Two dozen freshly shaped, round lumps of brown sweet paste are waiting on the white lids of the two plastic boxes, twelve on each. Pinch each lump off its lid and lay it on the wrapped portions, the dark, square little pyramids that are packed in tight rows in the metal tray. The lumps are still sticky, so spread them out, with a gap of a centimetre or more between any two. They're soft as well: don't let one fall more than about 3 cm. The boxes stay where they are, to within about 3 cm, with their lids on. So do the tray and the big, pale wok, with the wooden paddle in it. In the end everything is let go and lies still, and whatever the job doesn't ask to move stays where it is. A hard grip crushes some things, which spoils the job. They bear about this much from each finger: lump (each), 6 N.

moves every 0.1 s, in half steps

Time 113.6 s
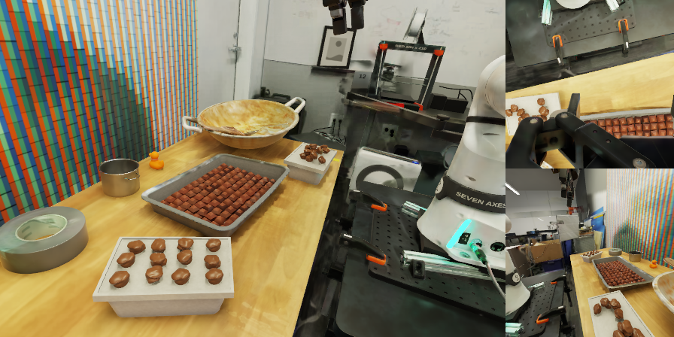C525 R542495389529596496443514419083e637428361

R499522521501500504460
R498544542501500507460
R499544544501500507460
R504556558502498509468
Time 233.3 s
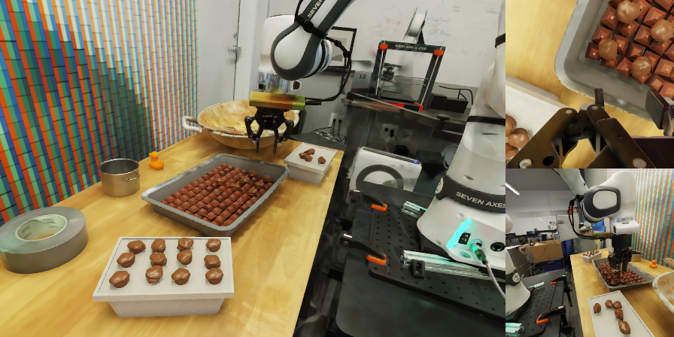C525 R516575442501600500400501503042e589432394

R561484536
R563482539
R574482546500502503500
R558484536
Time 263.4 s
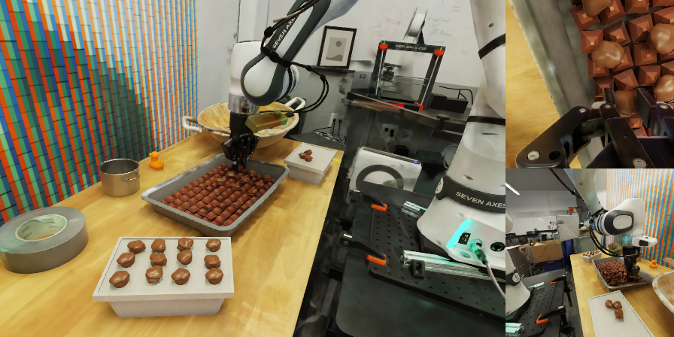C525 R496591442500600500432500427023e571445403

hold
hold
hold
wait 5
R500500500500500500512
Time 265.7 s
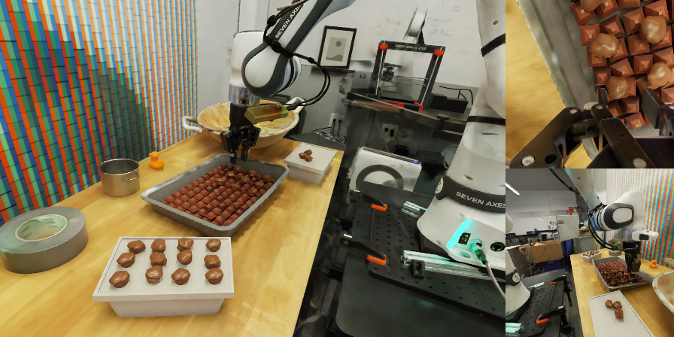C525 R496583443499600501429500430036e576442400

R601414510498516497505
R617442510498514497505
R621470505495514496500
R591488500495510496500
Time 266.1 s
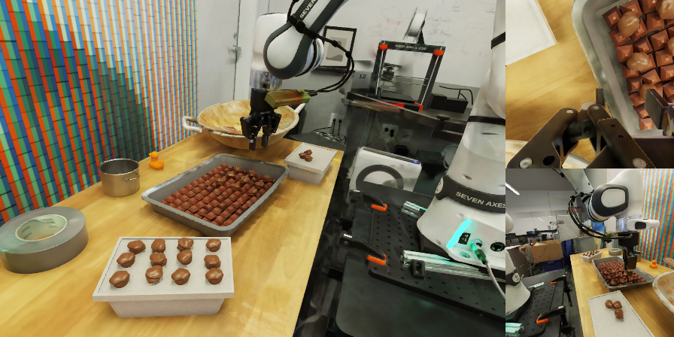C525 R511574447500600502424501436041e587434396

R584492501494508499500
R579492504496508501500
R587490511497508502500
R569488510498506504500
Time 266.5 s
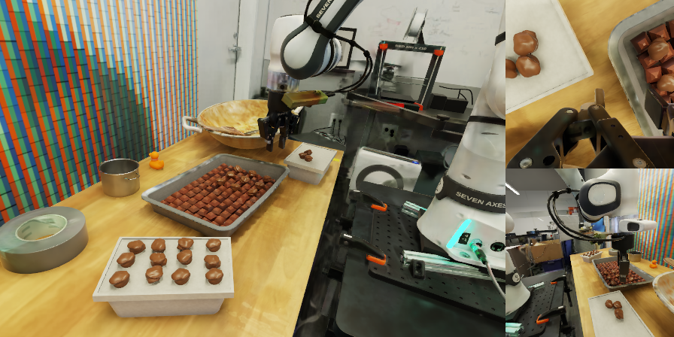C525 R524574448502600501420502440041e593431394

R571488513496504505500
R574488514496504505500
R579490514496506505500
R567490514499504506500
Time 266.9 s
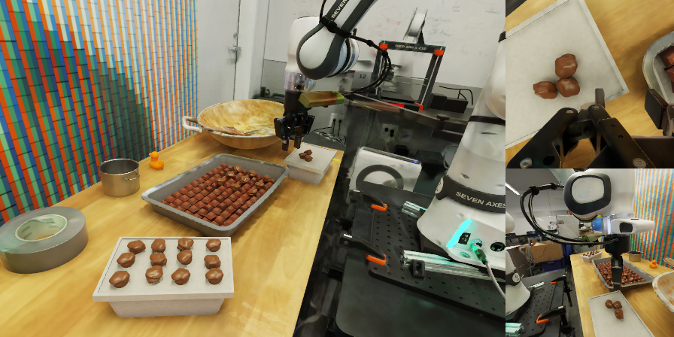C525 R536574450503600501418502444041e598429393

R557494511499504506500
R547498509499502506500
R540502509
R534502511498500504500
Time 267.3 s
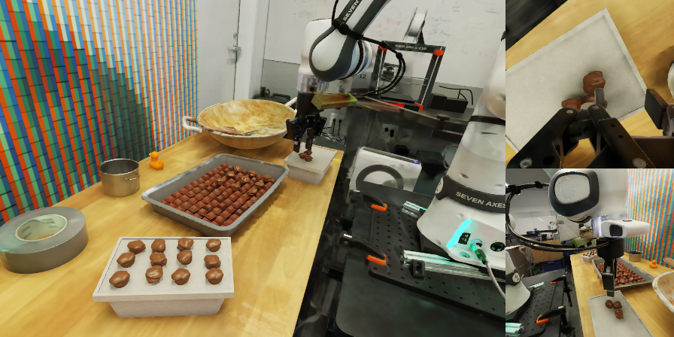C525 R544575450502600500416502446041e602428391

R528502514
R523500513499500506500
R517498512
R514498512
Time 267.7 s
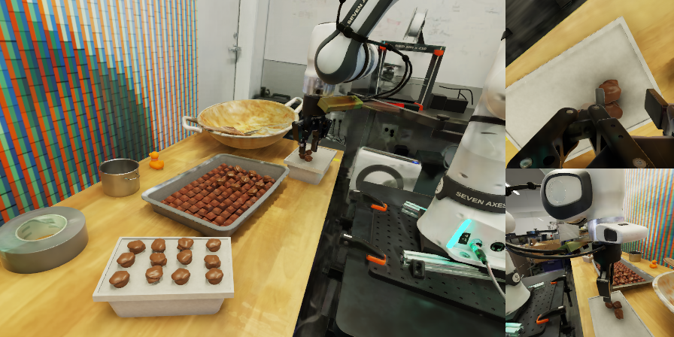C525 R548576451502600500415502447041e603428392

R514496512498500504500
R514496512
R510494513
R504494512
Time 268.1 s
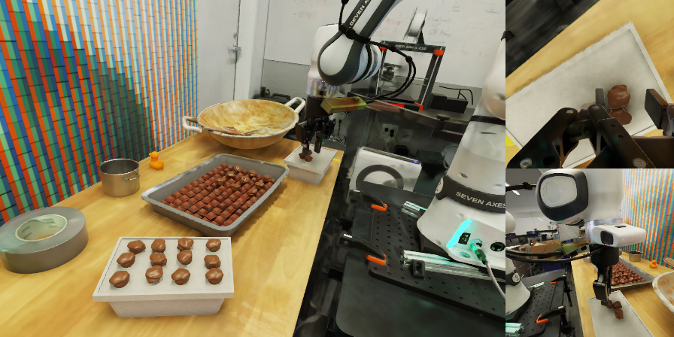C525 R551577451502600500415502448041e603427392

R499492511
R496492511499498506500
R495492509499498506500
R495492509499498506500
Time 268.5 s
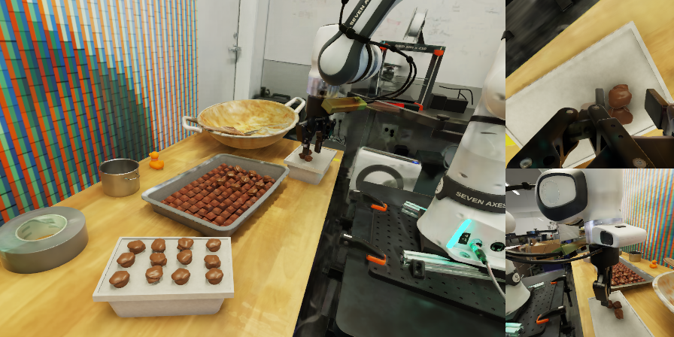C525 R551577451502600500414501448041e604427392

R496492508
R498494507
R498496504
hold
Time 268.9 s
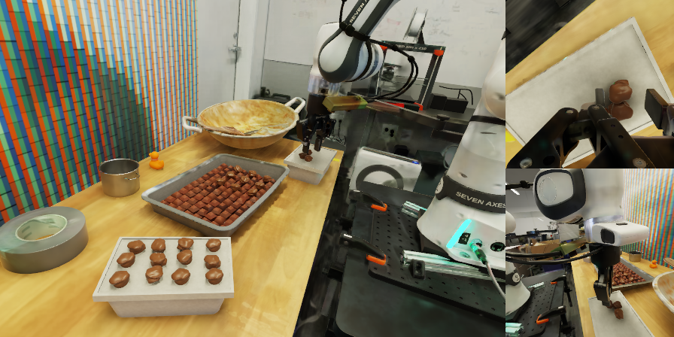C525 R551576452500600500415500448041e604427391

hold
hold
hold
R492520503501500502500
R486536505504500502500
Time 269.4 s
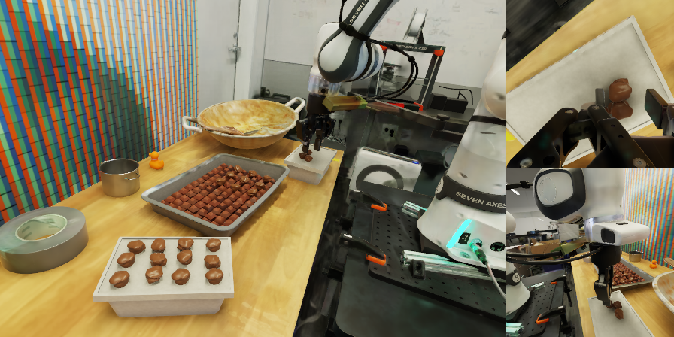C525 R550576452499600500415500447041e604427391

R488550504
R490562500
R498552494498500497500
R501538492496498495500
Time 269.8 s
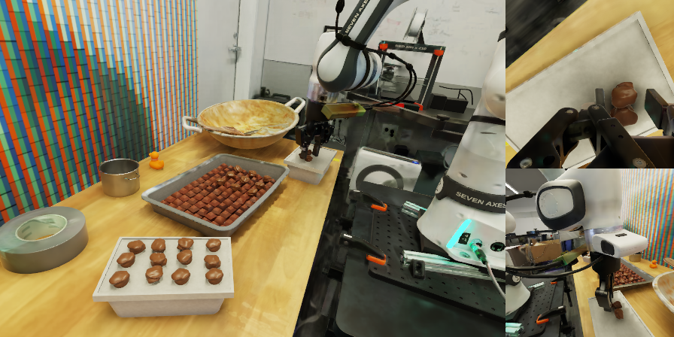C525 R551581453499600501415500448041e601429394

R499524493496498495481
R495514496498498497481
R493512498499500498483
R494512499499500498492
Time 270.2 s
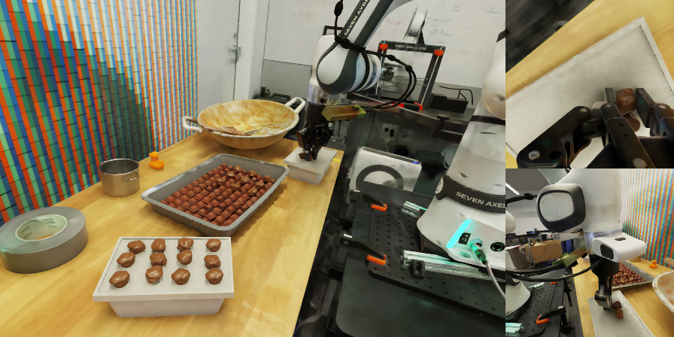C525 R551582452499600501415500447022e600429395

R494512499
R493512498
R494510499
R494510499
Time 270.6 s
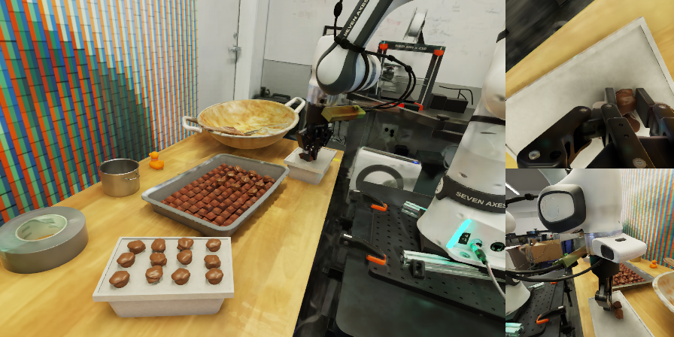C525 R551582452500600500415500447021e599429396

R494508499
R494506499
R494504499
R496486501
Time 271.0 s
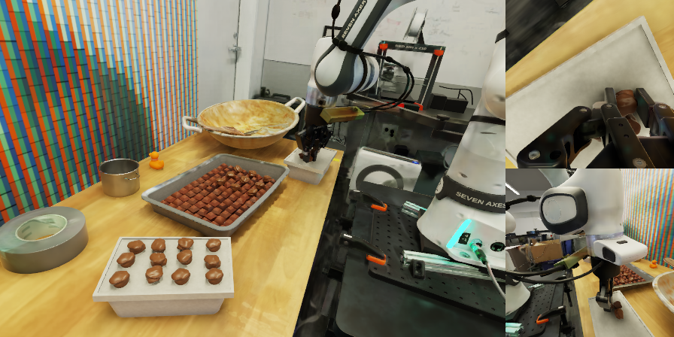C525 R551583452500600500415500447022e598430396

R497470500
R497446500
R500426497
R505430494
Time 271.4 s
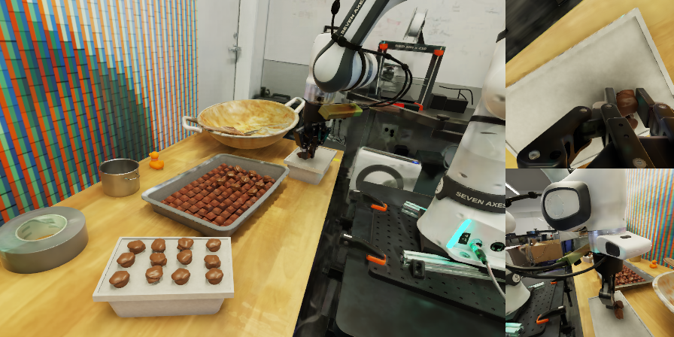C525 R549580453500600500415500447022e599429395

R509440493
R514458489
R517472489
R519478488
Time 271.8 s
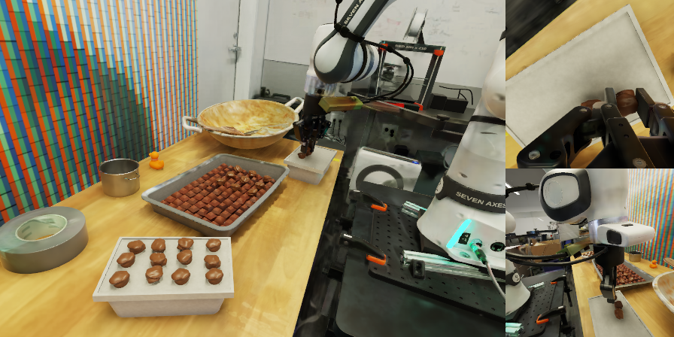C525 R548576454499600500415499447022e602428393

R519480488
R518480491
R515484493
R510490497
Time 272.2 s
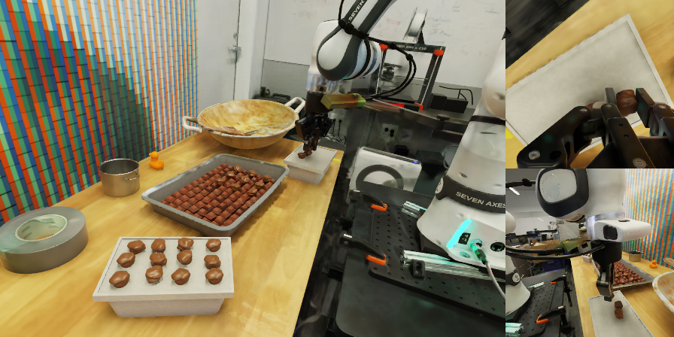C525 R550574452500600500415500447022e605427391

R507496499
hold
R500504503
R498504504
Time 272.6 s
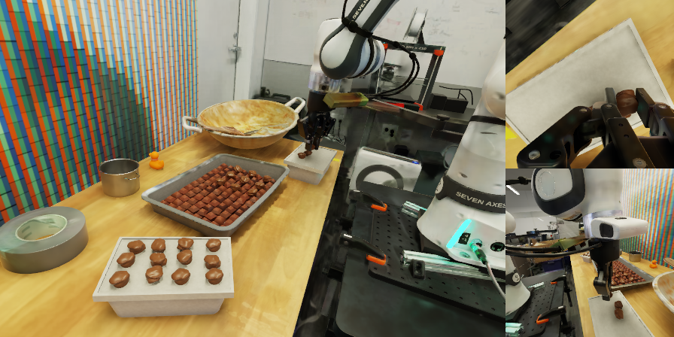C525 R551574452500600500415500448022e606427390

R498504504
R498504504
R497504502
R497504502
R497504502
R497504502
R497504502
R497504502
R495504504
R495502504
R495502504
R497500502
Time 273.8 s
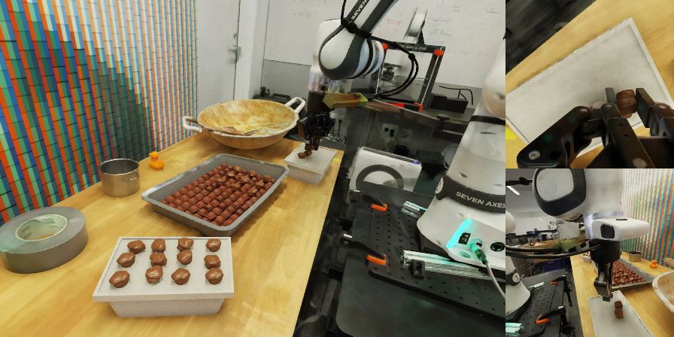C525 R550574452500600500415500448022e605427390

hold
hold
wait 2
R471500492500506500500
R442502481500514500500
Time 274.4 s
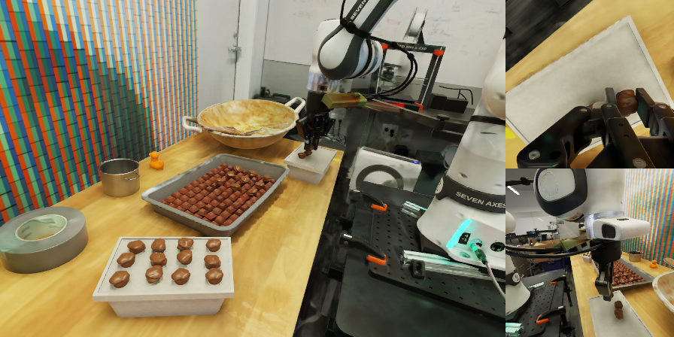C525 R549574452500600500414500448022e605427390

R438502479500514500500
R425506472500516500500
R421506470497516500500
R413508469497518500500
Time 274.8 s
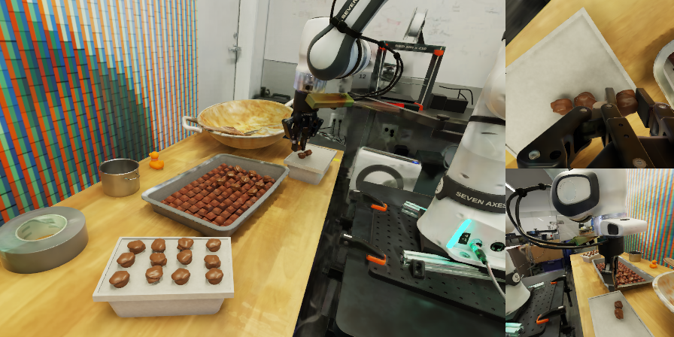C525 R538574448499600501411500454022e601428391

R430506476497516500500
R429508474496516498500
R425508472496518498500
R415506469496518498500
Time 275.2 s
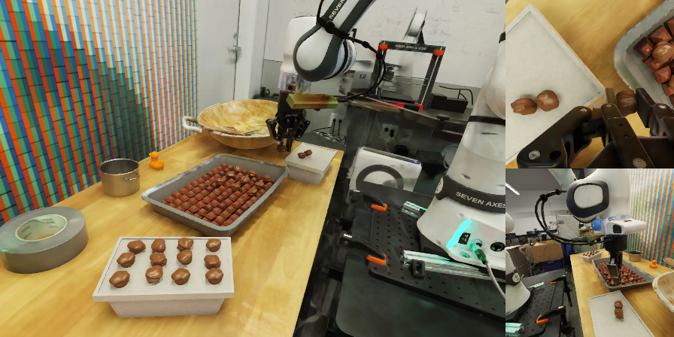C525 R527574445499600502408499460022e596430392

R431506473496516498500
R430506471496516495500
R427506471496516495500
R417506468496518495500
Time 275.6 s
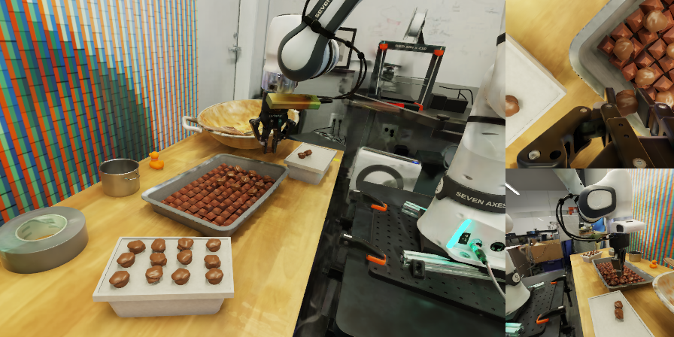C525 R515574441498600501406499467022e590432393

R432506474498514497500
R429508474498516497500
R428510475496516495500
R418508473496518495500
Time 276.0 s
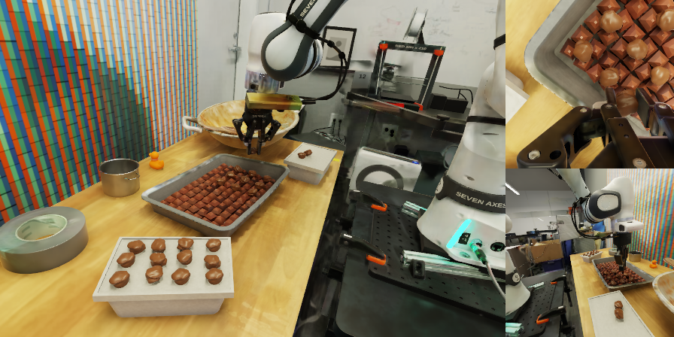C525 R504575437498600501404498474022e585434394

R433508476496514495500
R429508474498514497500
R426510474498516494500
R417510471498518494500
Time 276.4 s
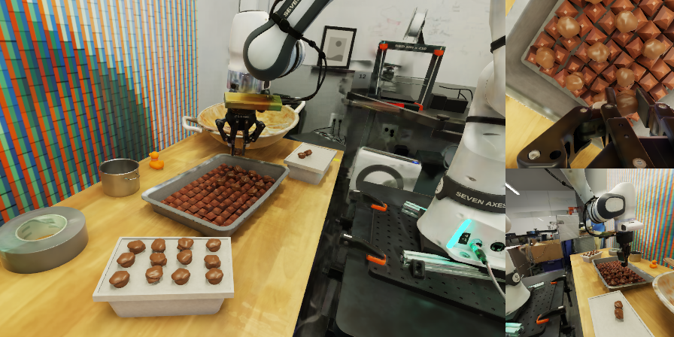C525 R494575433498600501402498479022e579437394

R432508474498514494500
R429518474498514497500
R428526475498516497500
R424532473498518497500
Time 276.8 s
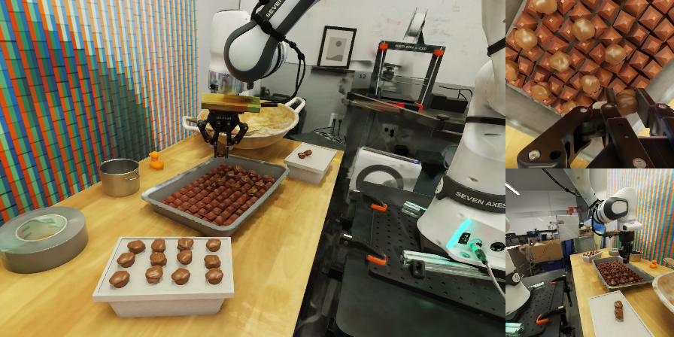C525 R482576429498600501401498487022e572442394

R438530479498514494500
R455542487499510496500
R469550496498506497500
R480554503
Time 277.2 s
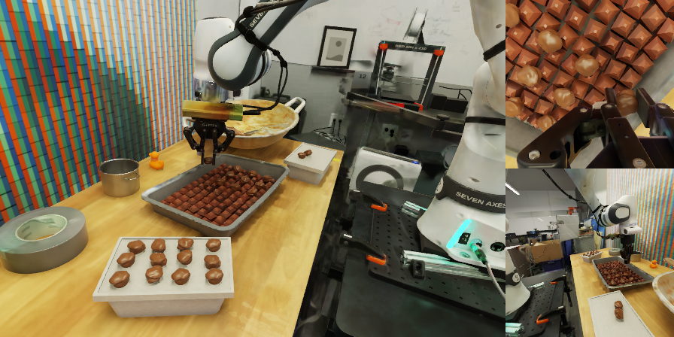C525 R475581427499600501400499491022e566447394

R482550506500504500500
R484538505
R487532503
R491526502
